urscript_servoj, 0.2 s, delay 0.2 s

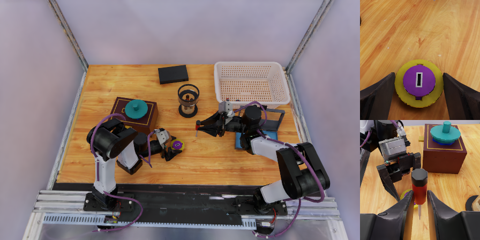R joints 17 84 30 54 -67 -2, 267 -61 190, 10 100 0, 99 -10 3, 17. L joints -32 114 16 86 33 7, 254 38 34, 40 -90 -19, -91 -40 1, 65. Camera -167 0 976, 50 3 -86, 2 -100 -2
servoj([0.3002, 1.4668, 0.5277, 0.9342, -1.1754, -0.0362]) # right
rq_move(203) # right
servoj([-0.5653, 1.9958, 0.2783, 1.4975, 0.5794, 0.1200]) # left
rq_move(59) # left

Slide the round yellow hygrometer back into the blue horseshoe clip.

servoj([0.4383, 1.6707, 0.7761, 0.7629, -1.3079, -0.1183]) # right
rq_move(255) # right
servoj([-0.5629, 1.9997, 0.2769, 1.4569, 0.5809, 0.1239]) # left
rq_move(181) # left
